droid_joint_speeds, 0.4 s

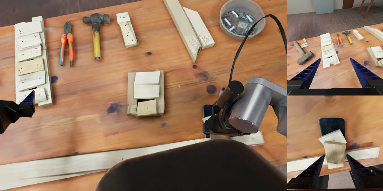R joints -14 -59 27 -125 -54 92 -27, 221 -276 38, 0 0 -100, -28 -96 0, 75. L joints -4 29 22 -127 48 73 101, 446 301 213, 79 -25 -55, -29 -96 2, 103. Camera 129 5 873, 32 -8 -94, -23 -97 0

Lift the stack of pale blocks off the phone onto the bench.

[0.00, 0.00, 0.00, 0.00, 0.00, 0.00, 0.00, 0.83, 0.00, 0.00, 0.00, 0.00, 0.00, 0.00, 0.00, 0.00]
